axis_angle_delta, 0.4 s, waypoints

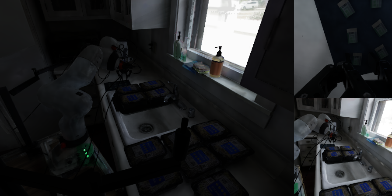R 598 503 32, -1 2 -100, -83 56 2, 36. Camera -92 -675 673, 54 66 -53, 78 -63 0

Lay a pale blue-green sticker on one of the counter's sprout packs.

position: 0.5 0.7 -1.0; rotation: -0.21 -0.06 -0.98 4.6; gripper: 3.6
